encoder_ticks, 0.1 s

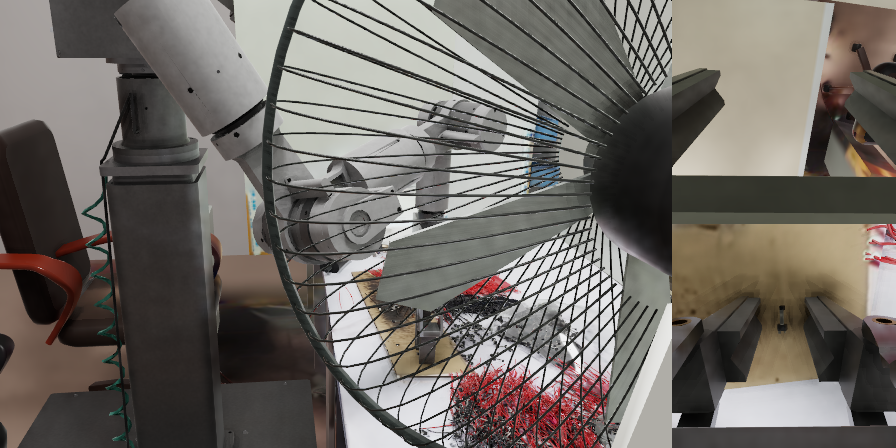R joints 124 -91 -105 -77 16 105 41, 357 -188 19, 0 0 -100, -9 -100 0, 28. L joints 49 56 -74 -113 -66 131 24, 367 485 273, -7 3 -100, -100 -7 7, 74. Camera 143 -985 476, 9 95 -30, 100 -10 0
3463,1018,855,1171,2228,3248,2515,28,2610,2686,1210,767,1292,3542,2324,74

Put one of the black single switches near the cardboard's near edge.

3463,1018,855,1171,2228,3248,2515,27,2610,2686,1210,767,1292,3542,2324,74
